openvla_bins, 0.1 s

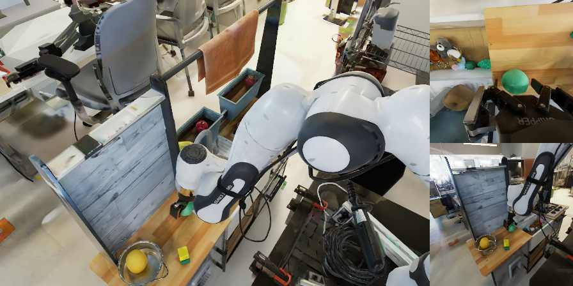R -101 228 1009, -13 59 80, -60 59 -54, 85. Camera 933, 0 -67 -74

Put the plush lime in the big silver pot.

128 128 128 128 128 128 255
